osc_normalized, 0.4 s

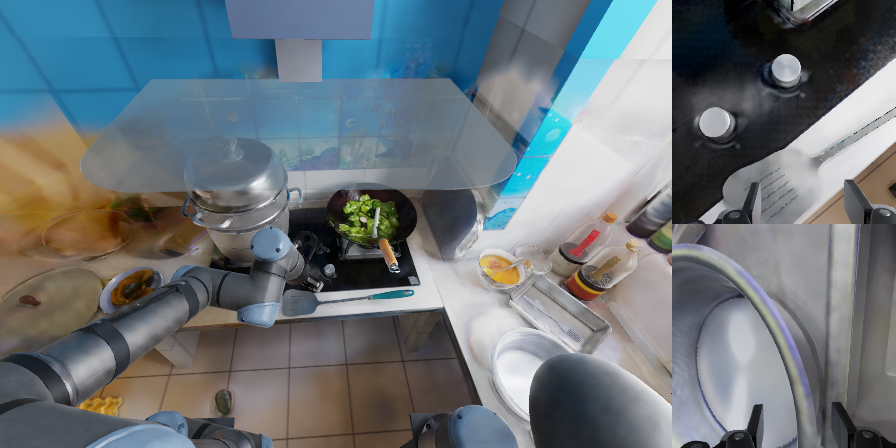R 33 -591 281, 55 5 -83, -83 -8 -55, 50. L 397 50 349, 28 -19 -94, -56 -83 0, 60. Camera -73 -4 1109, 68 -4 -73, -3 -100 3

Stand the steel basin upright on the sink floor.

[0.000, 0.003, 0.002, -0.005, 0.000, -0.003, 0.79, 0.000, 0.000, 0.000, 0.000, 0.000, 0.000, -0.37]
